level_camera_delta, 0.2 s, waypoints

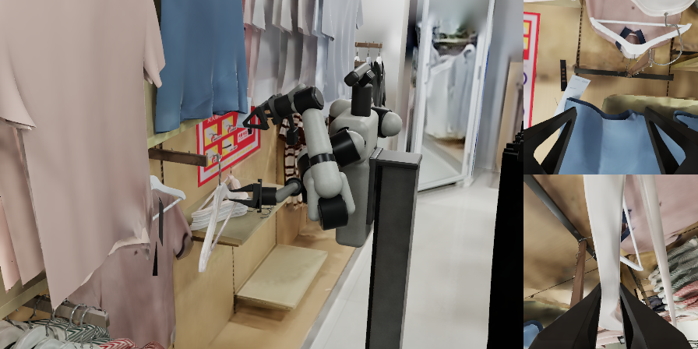R -90 661 1622, -100 -2 0, -2 90 -43, 23. L -24 408 1583, -82 43 37, -38 8 -92, 89. Camera 929, 0 34 94, 100 0 0

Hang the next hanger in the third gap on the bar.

R498490494495504500477 L500500500500500500499
